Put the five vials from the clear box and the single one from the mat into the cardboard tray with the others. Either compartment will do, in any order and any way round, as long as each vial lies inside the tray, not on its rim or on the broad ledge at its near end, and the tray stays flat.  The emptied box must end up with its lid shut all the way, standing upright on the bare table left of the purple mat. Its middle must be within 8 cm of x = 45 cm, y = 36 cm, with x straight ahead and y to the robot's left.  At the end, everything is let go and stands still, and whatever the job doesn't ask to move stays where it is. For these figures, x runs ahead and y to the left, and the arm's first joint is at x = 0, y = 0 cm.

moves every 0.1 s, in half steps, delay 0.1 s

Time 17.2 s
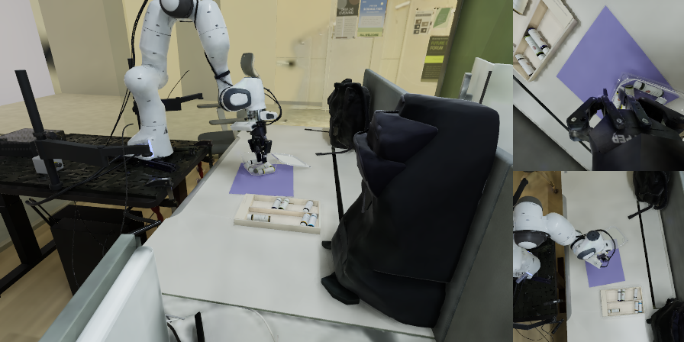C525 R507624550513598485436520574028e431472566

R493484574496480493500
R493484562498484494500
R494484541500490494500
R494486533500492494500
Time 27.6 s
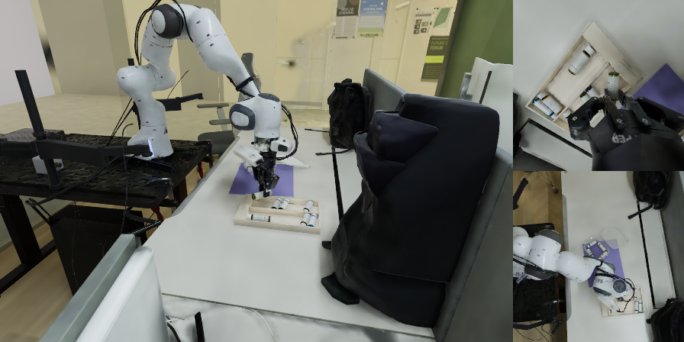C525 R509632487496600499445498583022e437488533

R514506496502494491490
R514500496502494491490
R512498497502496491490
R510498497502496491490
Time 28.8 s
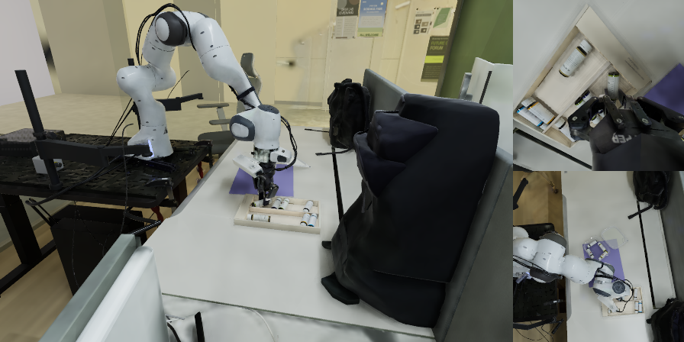C525 R509640488496600500444498583022e440493531

R509486496500496494490
R509486496500496494490
R509486496500496494490
R509486496500496494490
R505488497501496496490
R501490498
R498490499
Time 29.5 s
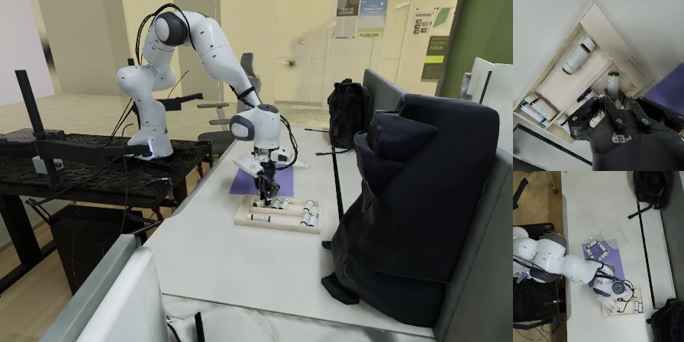C525 R510640487498600500443499582022e440493531

R496492501
R496492501
R495494503
R495496505
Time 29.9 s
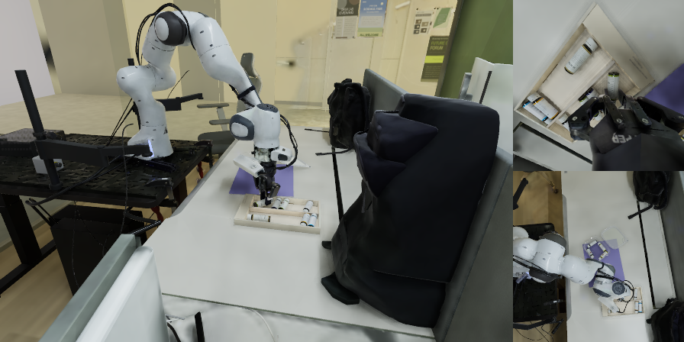C525 R511639486499600500442499582022e440493531

R493498506
R493500506
R495500505
R497500505
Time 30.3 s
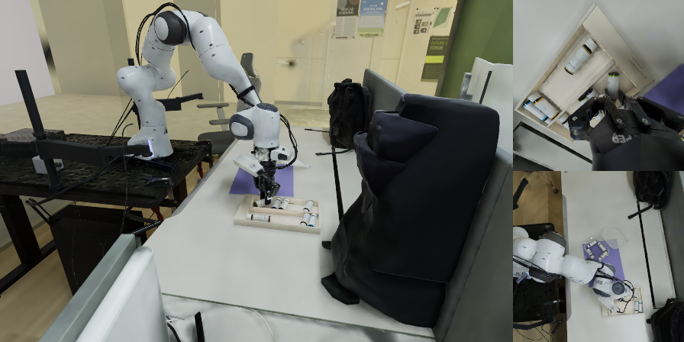C525 R510639487499600500442499582022e440493531

hold
hold
hold
hold
R501500502500500500514
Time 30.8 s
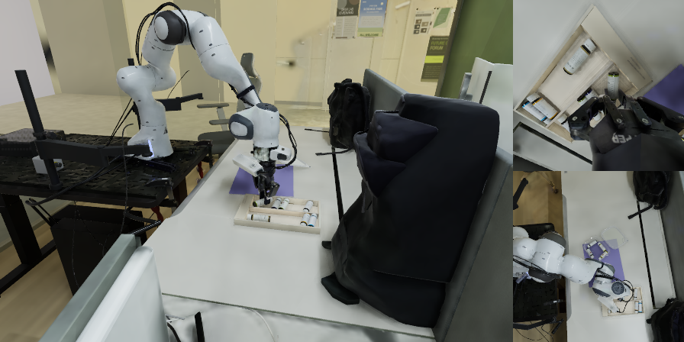C525 R510639487499600501442499582022e440492531

R500500500500500500509
R500498500500500500509
hold
R495474503502506499500
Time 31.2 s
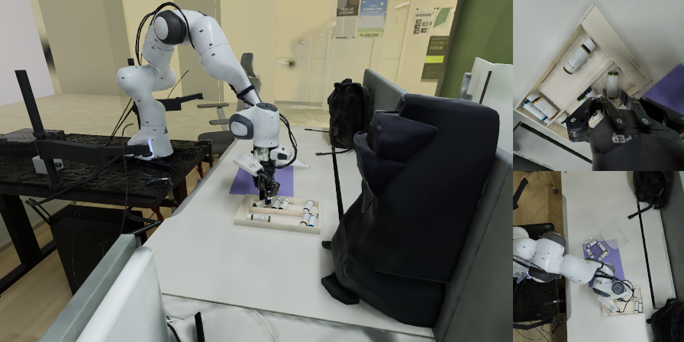C525 R510639487499600501442499582031e439492531

R491448506502512499500
R490432517506528498500
R491424527508540498500
R492436548510548499500
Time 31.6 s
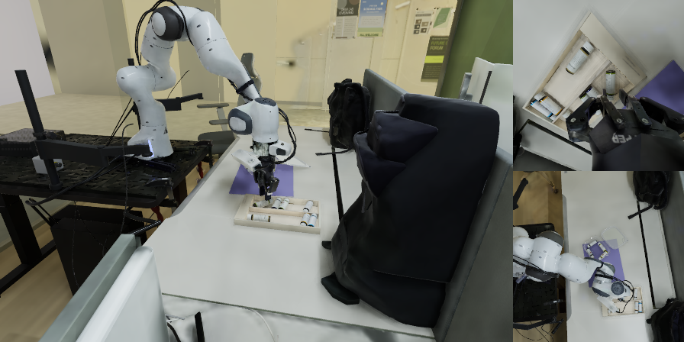C525 R510633488501600502448498585031e437489533

R492450564510552499500
R494472580508554500500
R495486590504556501500
R498494596500556500500
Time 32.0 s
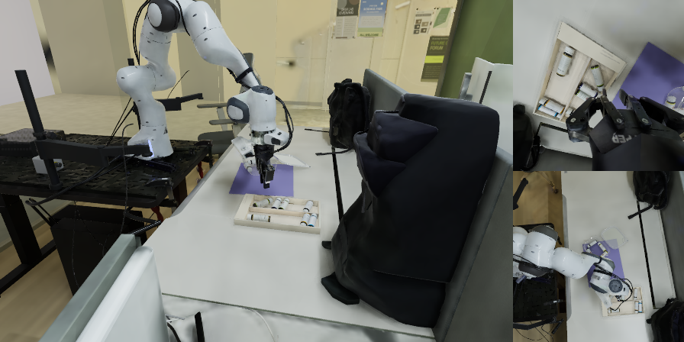C525 R510625496503600507470494595031e433482537

R502496595496556499500
R501494591493556498500
R500492587493556496500
R499492583493556496500
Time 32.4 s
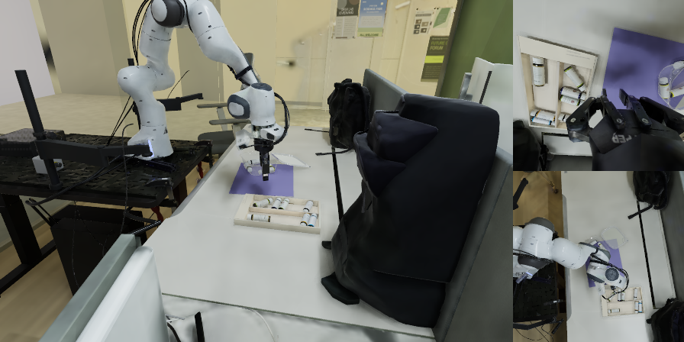C525 R510625512505600507496493600031e433479545

R501490582494558493500
R501490582496558493500
R503490582496556493500
R503490582500556492500
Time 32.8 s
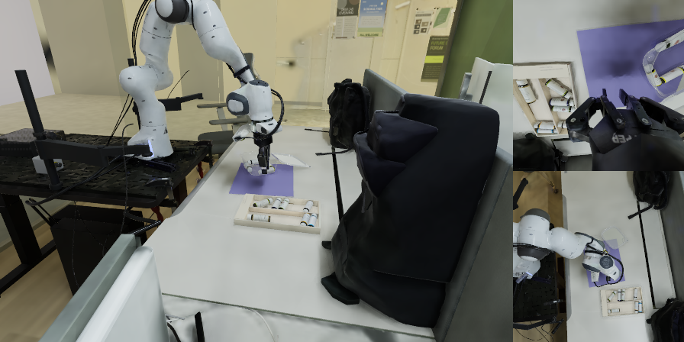C525 R510624526509600504522494597031e433476553

R503490582502556491500
R505490581506556490500
R505490581510556489500
R507490583512556489500
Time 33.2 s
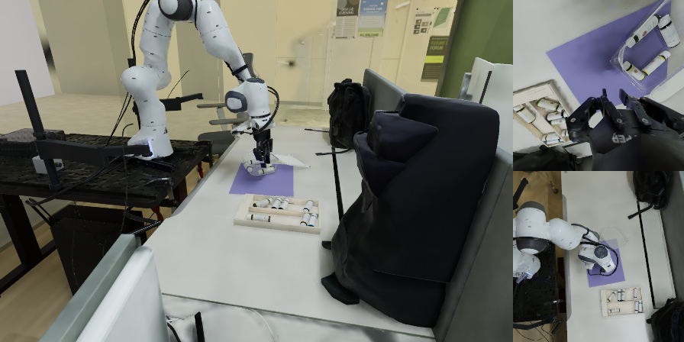C525 R511624540513599504547490588031e432473560

R508492587515556488500
R509492589518556489500
R509492591520556491500
R507492560513540495500
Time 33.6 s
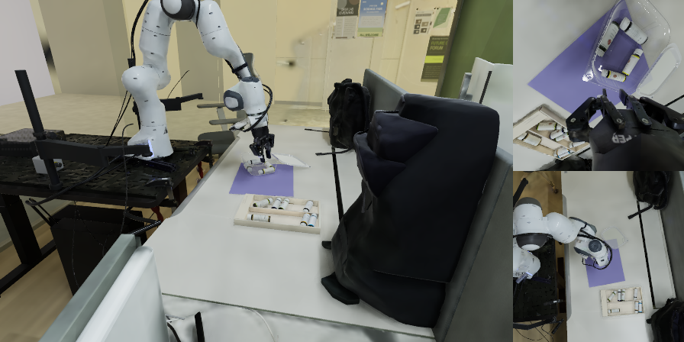C525 R511623554520598508568481571031e431472564

R508492554513536495500
R510492547513536495500
R511494549513536495500
R510496537509528496500
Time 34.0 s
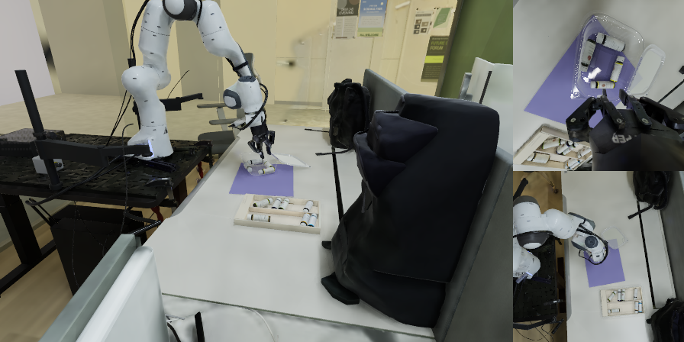C525 R511622563524597511578474557031e431472565

R511496532507524496500
R510496529505522497500
R511498526506522498500
R511498526506520498500
